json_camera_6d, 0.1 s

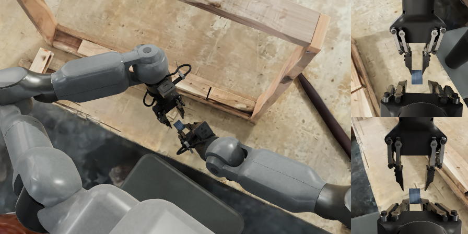R 21 37 1254, -35 -20 92, 76 -63 16, 24. L 2 14 1250, 27 54 79, -77 62 -16, 48. Camera 1310, 0 -25 -97
{"right": {"position": [0.021, 0.037, 1.254], "rotation": [-0.545, -0.752, -0.370, 0.762, -0.629, 0.156], "gripper": 0.024}, "left": {"position": [0.002, 0.014, 1.250], "rotation": [0.579, 0.567, -0.586, -0.768, 0.619, -0.161], "gripper": 0.048}}

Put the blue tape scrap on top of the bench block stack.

{"right": {"position": [0.020, 0.037, 1.254], "rotation": [-0.543, -0.753, -0.372, 0.763, -0.628, 0.157], "gripper": 0.000}, "left": {"position": [0.004, 0.017, 1.257], "rotation": [0.582, 0.568, -0.582, -0.767, 0.622, -0.159], "gripper": 0.043}}
